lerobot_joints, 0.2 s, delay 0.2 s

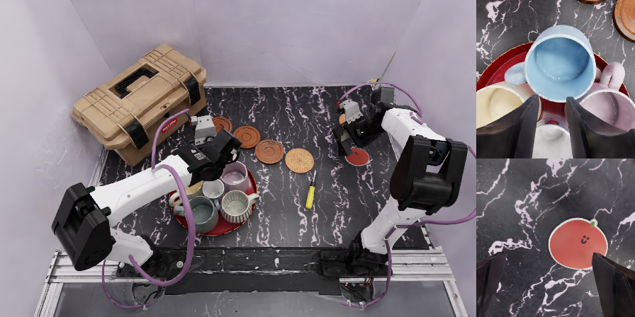R joints -11 105 75 -41 -16 -39, 381 -354 76, 37 20 -91, 52 -86 2, 90. L joints -46 83 61 -38 -42 -49, 291 134 150, 73 20 -65, 26 -97 0, 28. Camera -126 22 852, 51 2 -86, 0 -100 -3
{"right_j1.pos": -10.6, "right_j2.pos": 104.7, "right_j3.pos": 74.9, "right_j4.pos": -41.0, "right_j5.pos": -15.7, "right_j6.pos": -39.3, "right_grip.pos": 99, "left_j1.pos": -46.3, "left_j2.pos": 83.3, "left_j3.pos": 60.7, "left_j4.pos": -37.6, "left_j5.pos": -41.9, "left_j6.pos": -49.2, "left_grip.pos": 30}

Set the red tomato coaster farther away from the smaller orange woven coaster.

{"right_j1.pos": -14.7, "right_j2.pos": 99.5, "right_j3.pos": 64.6, "right_j4.pos": -21.3, "right_j5.pos": -14.9, "right_j6.pos": -20.3, "right_grip.pos": 100, "left_j1.pos": -46.3, "left_j2.pos": 83.3, "left_j3.pos": 60.7, "left_j4.pos": -37.6, "left_j5.pos": -41.9, "left_j6.pos": -49.2, "left_grip.pos": 30}
